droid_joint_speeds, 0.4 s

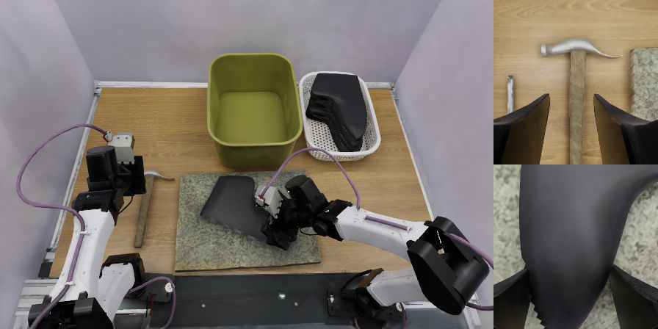R joints 45 79 34 -8 -21 -22, 178 -51 43, 14 66 -74, 96 -26 -5, 78. L joints 10 48 33 -25 5 2, 257 342 127, 76 6 -65, 9 -100 2, 47. Camera -169 18 940, 52 2 -85, 7 -100 2

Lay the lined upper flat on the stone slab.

[0.00, 0.00, -0.01, 0.01, 0.00, 0.00, 0.55, 0.00, 0.00, 0.00, 0.00, 0.00, 0.00, 0.44]
